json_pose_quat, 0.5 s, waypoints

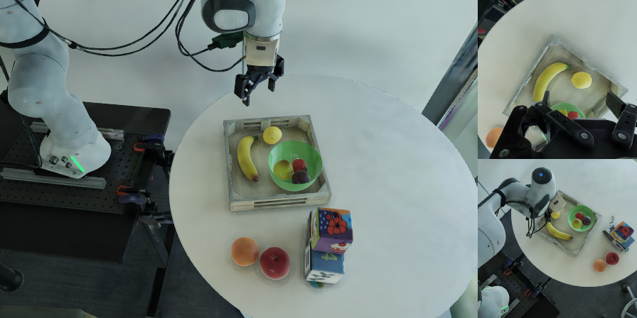R 531 97 201, -1 -1 -100, 70 71 -1, 88. Camera 558 -606 872, -7 58 -81, 99 11 0
{"arm": {"position": [0.531, 0.097, 0.201], "rotation": [0.002, -0.378, -0.926, 0.005], "gripper": 0.088}}

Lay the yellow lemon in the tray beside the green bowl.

{"done": true}
